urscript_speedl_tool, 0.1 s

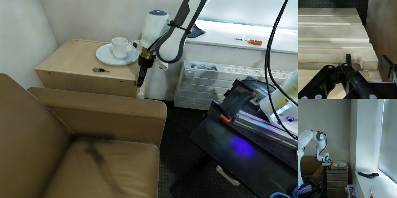R -14 502 602, -17 99 1, -12 -1 -99, 52. Camera 519, 4 72 69, 100 -6 0

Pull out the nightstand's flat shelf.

speedl(in_tool([-0.002, -0.003, 0.000, 0.00, 0.00, 0.00]), a=5)
rq_move(106)
